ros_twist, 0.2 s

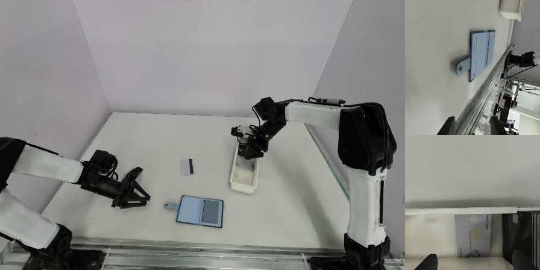R 399 -167 91, 10 39 -92, 97 -25 -1, 70. L 179 211 65, -6 -88 -47, -3 -47 88, 34. Camera -183 19 664, 76 0 -65, 2 -100 2

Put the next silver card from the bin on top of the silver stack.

right_twist: {linear: {x: 0.004, y: 0.007, z: -0.060}, angular: {x: 0.02, y: -0.02, z: 0.04}}
right_gripper: {position: 0.070}
left_twist: {linear: {x: 0.000, y: 0.000, z: 0.000}, angular: {x: 0.00, y: 0.00, z: 0.00}}
left_gripper: {position: 0.034}
